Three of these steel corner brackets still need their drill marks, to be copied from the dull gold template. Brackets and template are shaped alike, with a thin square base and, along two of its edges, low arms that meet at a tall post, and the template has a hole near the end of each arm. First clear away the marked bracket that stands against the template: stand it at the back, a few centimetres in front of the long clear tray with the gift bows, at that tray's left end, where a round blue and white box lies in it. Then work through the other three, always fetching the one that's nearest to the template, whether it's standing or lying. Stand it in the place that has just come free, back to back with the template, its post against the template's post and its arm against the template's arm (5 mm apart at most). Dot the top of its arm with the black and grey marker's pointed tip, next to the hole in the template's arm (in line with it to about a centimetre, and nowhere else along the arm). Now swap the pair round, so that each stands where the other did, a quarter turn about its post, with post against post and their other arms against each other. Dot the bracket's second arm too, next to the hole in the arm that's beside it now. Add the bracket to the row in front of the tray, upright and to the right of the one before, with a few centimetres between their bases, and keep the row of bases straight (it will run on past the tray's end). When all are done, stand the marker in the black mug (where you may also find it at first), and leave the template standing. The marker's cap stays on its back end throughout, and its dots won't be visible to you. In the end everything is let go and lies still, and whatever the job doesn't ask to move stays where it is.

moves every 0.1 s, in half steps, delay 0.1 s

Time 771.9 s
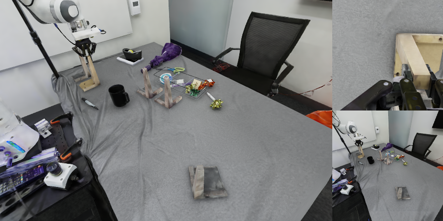C543 R376612487497600498425496434028e366482388

R497504495498500501527
R496508489497500502518
R496510489497500502509
R495508491
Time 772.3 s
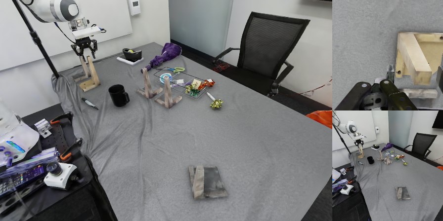C543 R377611486497600497425496434056e366482388

R497508495
R496506498
R498504497
hold
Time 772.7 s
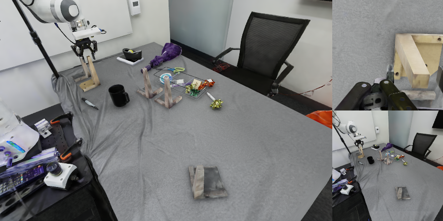C543 R376612486496600496425495434056e367482388

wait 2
R500486500
R498474501
R490446510
R482420520
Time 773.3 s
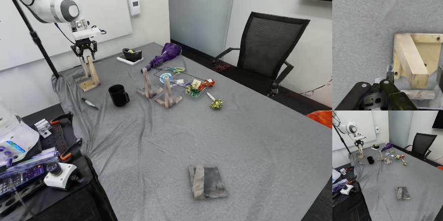C543 R376611486495600496425494434056e366482388

R458420547
R438432568
R410460596501500497500
R392484616
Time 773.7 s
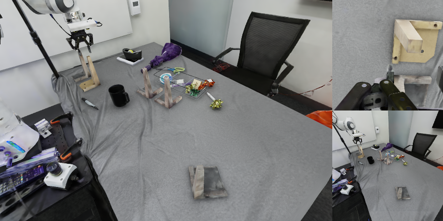C543 R368601493496600497427495432056e363482389

R395508621
R408526620499506498500
R440558600499508498500
R465582580499508498500
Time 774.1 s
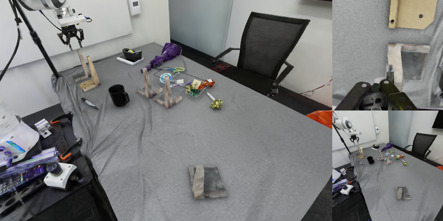C543 R351602508496600498427496431056e363488399

R490582554498508497500
R502570540499508498500
R508542534502508496500
R510518529504508495500
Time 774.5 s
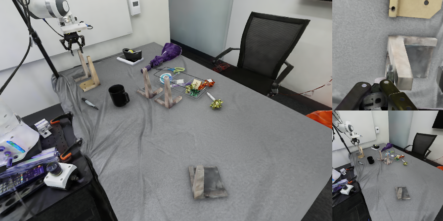C543 R348613511495600495427493432056e365495406

R509502527504506495500
R507496524504506495500
R508496521504506495500
R507500519504506495500
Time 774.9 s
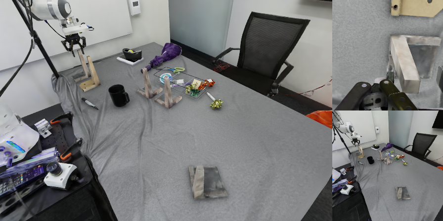C543 R349613513495600496426494433056e365496408

R506502515502504496500
R504504511
R502504508
R502502503
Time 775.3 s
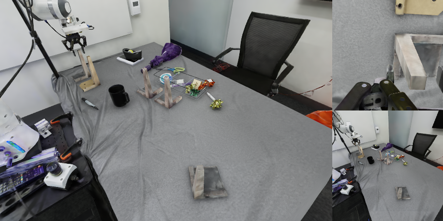C543 R349614514497600497425496434056e365497408

hold
hold
hold
hold
R499498498500500500460
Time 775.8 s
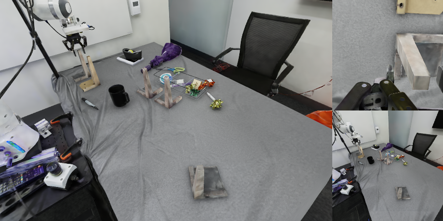C543 R349614515497600497425496434056e366497409

R499498498500500500460
R499498498500500500460
R499498498500500500460
R499498498500500500467
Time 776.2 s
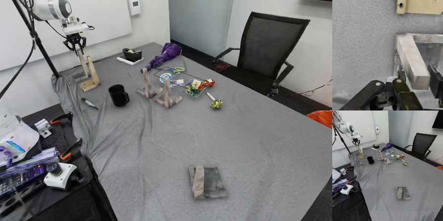C543 R349614515497600497425496434024e366497409

R499498498500500500476
R499498498500500500481
R499498498500500500481
R499498498500500500481
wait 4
R499484498
R499472498
R507452496500512500490
R515434494500522500490
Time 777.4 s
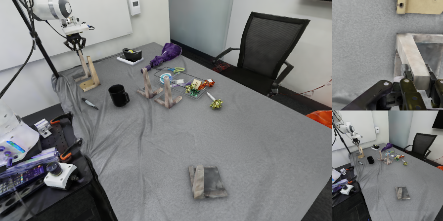C543 R350614515497600497424496435019e365496408

R532422488499550498490
R551418480499572498490
R571424471499592498490
R583434464499602498490
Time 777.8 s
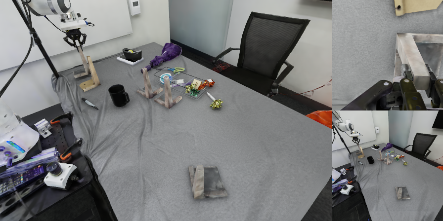C543 R355606515497600499408497460019e364493405

R594446450497606499490
R600454442498606501490
R601468435498606501490
R600478428501606502490
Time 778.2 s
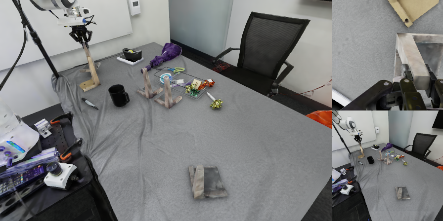C543 R370601510498600499401498512019e364489400

R589498423503606501490
R578514415504606502490
R550534415503588501490
R529546418503572501490
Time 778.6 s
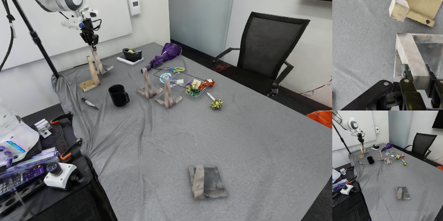C543 R384604500498600501420498560019e364485395

R501540435503546501490
R483530450504526502490
R477514465504514502490
R478502474503508501490
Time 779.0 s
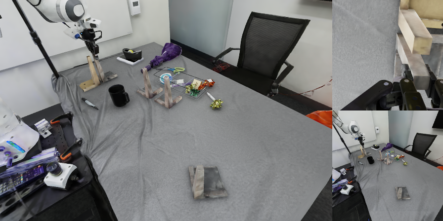C543 R384613492498600501432498573019e364484393

R482492481
R482494481
R486494483
R489494485
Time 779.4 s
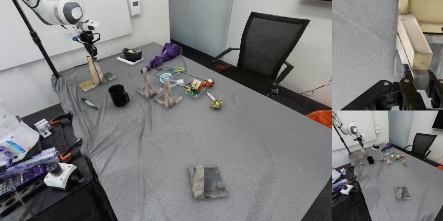C543 R382614491498600502433497574019e363483392

R490494487
R490494487
R491494489
R493494492
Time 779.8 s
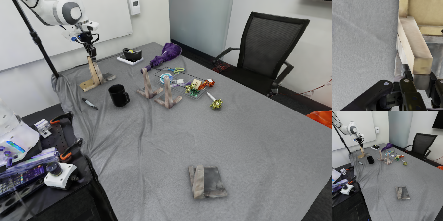C543 R381614489498600502434497575019e362483391

R496494498
R498494501
R499494503
R500494504
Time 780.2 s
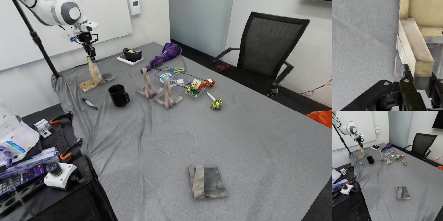C543 R381613489498600502434497575019e362482391

R500496504
R502496503
hold
hold
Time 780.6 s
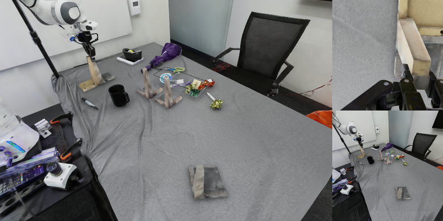C543 R381613489498600502434497575019e361482390

hold
R503500501500498500540
R503500501500498500540
R503500501500498500540
R502506499498498501534
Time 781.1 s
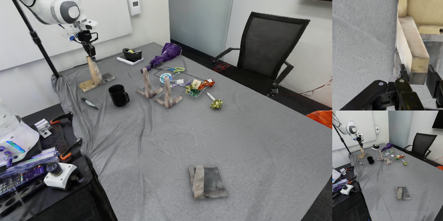C543 R381611490499600504434497575037e361482390

R500514496497498502524
R499518494498498504516
R498518497498500504507
R497516499
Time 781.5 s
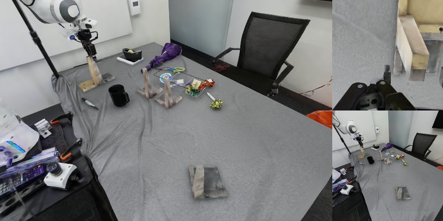C543 R381611489498600503434497575062e361482390

R497512499
R498506504
R499500505
R501496506
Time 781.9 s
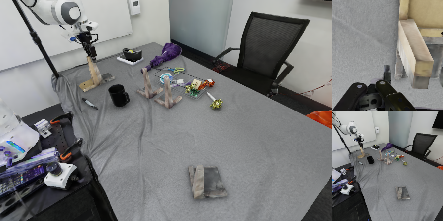C543 R381613488497600502434497575062e362482390

R501496506
R502498503
R501486502499498498500
R499474498
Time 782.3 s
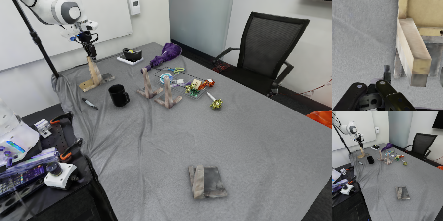C543 R381613489497600502434496575062e362482390

R486454480494484494500
R475440461488470491500
R454448429481448483500
R443462406474432476500
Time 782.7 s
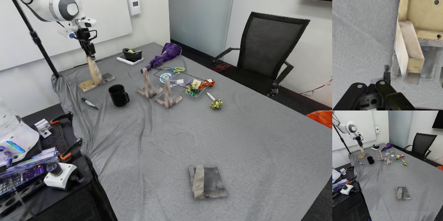C543 R377608488498600498425500566062e359480388

R443496385470418471500
R447524373466412469500
R479554371462410474500
R507572376458410476500
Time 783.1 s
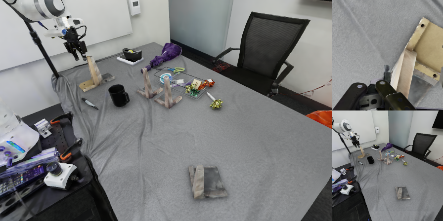C543 R368610474513598485406517528062e354478386

R537584384456412479500
R549594393453414483500
R549598400449416488500
R543600403445416493500
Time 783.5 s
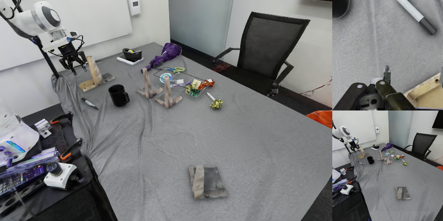C543 R372622457530591472405526480062e355480389

R533596405440418496500
R525592407436420498500
R517588414439426498500
R515588422443430498500
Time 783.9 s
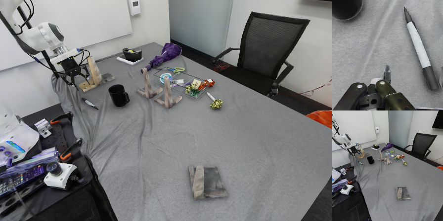C543 R376636443544580459421512439062e360487399

R514580448459450496500
R512572470475466496500
R514552492488480495500
R516538504495488496500
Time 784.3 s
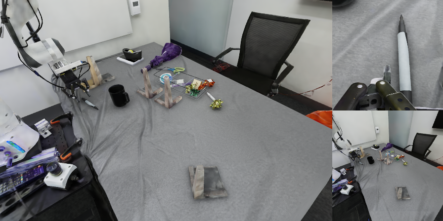C543 R375648434551573455435499424062e362494407

R518524511499492494500
R516516512501492495500
R513510511501494495500
R512504509501494495500
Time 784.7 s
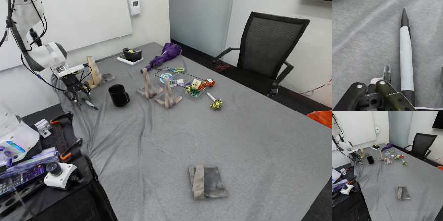C543 R376651435551573454436497424062e363498410

R511502507503494494500
R511500507503494494500
R513500506503494494500
R509500504501496495500
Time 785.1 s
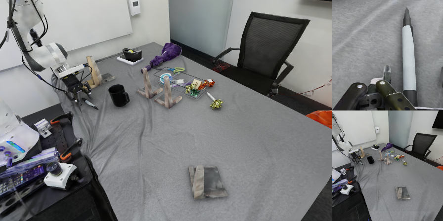C543 R377651435553572455437498422062e363498411

R505500504
hold
hold
hold
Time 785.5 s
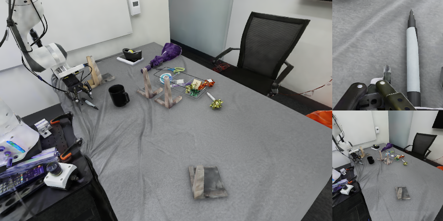C543 R377651436554572456438499422062e362498411

hold
hold
R499500498500500500460
R499500498500500500460
